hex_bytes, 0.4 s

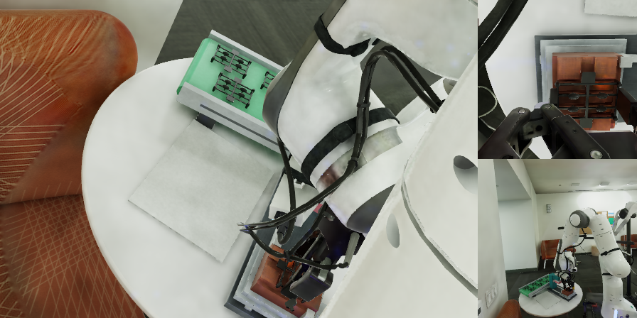R 357 632 434, -2 100 3, 35 -2 94, 62. Camera 702, 30 69 66, 92 -40 0

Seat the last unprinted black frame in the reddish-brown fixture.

81980884F7FD808800C1C
